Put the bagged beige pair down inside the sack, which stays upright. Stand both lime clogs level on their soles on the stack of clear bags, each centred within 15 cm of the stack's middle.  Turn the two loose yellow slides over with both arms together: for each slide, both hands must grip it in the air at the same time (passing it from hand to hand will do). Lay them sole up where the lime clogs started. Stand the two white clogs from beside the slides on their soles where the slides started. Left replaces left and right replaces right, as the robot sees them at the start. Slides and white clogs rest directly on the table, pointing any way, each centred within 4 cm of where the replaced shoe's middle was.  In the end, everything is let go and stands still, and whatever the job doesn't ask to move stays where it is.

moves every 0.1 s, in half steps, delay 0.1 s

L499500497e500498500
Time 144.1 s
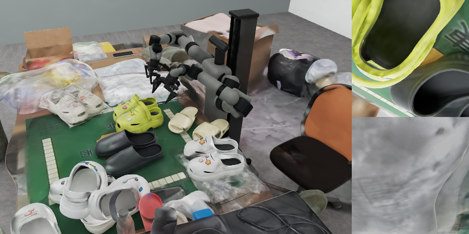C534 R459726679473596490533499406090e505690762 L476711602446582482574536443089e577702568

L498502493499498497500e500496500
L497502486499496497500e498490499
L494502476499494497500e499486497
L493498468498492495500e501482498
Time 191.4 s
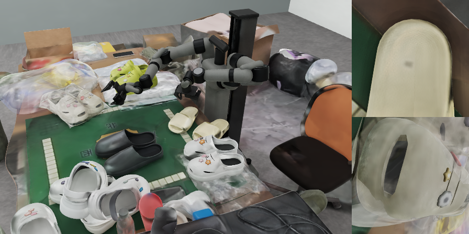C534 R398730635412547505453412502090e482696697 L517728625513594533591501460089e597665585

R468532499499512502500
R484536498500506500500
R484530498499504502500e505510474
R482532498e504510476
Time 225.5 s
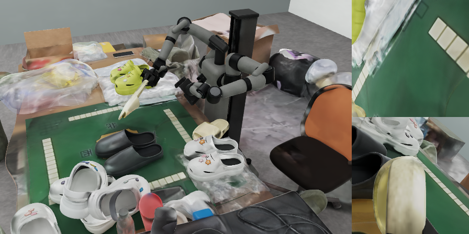C534 R454703622464506407420447528007e511654723 L509703601461563567565571472089e606669587

R494516517518502521494 L565524490479506482500
R495512515517502519494e503502516 L558520491482504485500
R501512509517502519494e501506522 L558520493482504485500
R496510516517504519494 L565526492479506482500
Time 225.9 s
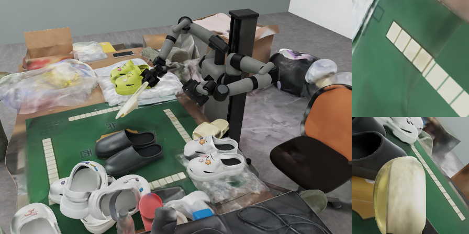C534 R453704624463511408429433521007e513654723 L521708600472576559571558459089e612670591

R498518518518506515494 L555522490482504485500
R502512513517506517494 L554524492482504485500
R507514509520504520494e490522550 L562532493479506482500
R505510510515504516494e486526550 L556528493483504483500
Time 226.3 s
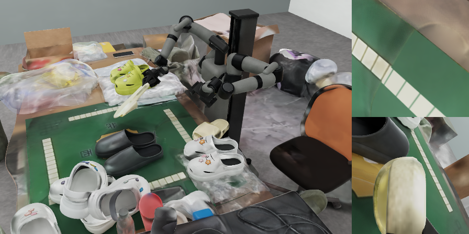C534 R456707624460519410439421510007e514654727 L533714599485586549574542448089e618671595

R493522525516510514494 L555528490483504483500
R500526523520508516494 L561534490479506482500
R506514513516504514494 L557532491481506482500
R504512512517506517494 L557532489481504482500
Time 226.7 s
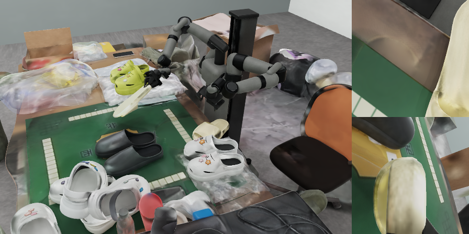C534 R456711627455526415447415502007e512657732 L543719597496593537576526441089e622672599

R503514514520508520494e498508516 L567540490482506479500
R504512512515506516494 L562540495486504480500
R503520516518506515494 L548526492486502484500
R505522517522506521494 L543524492486504486500
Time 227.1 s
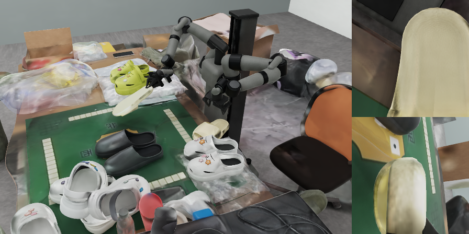C534 R458714629448531420459409492007e512658734 L553726596509596526576510436089e624667605

R507534509519504518494e476526513 L530514494493502491500
R506546506511502510494 L513504498
R500560511506504502494 L503500497e490476511
R495562515504506499494 Le487472512
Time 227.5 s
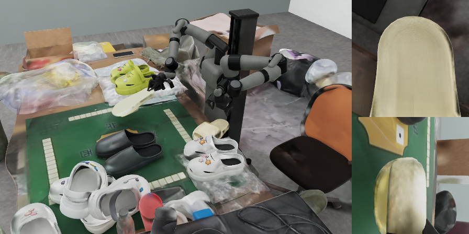C534 R459721630444533424469407482007e507663735 L557727595512597522576506435089e624665607

R497552508 L506504500
R495548507 L508504503
R495530507499502497540
R497514508501502498540 Le491482507
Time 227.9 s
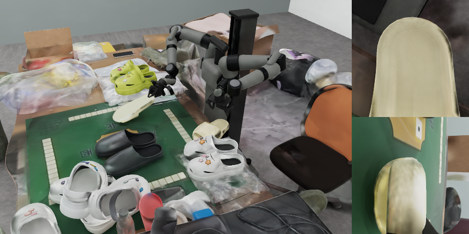C534 R459729630444533424468407483015e501671737 L557728595513597523576505435089e623662608

R499508508501502498540 Le491484507
R499504504500502500533
R498504506500502500520
R498504506500502500509
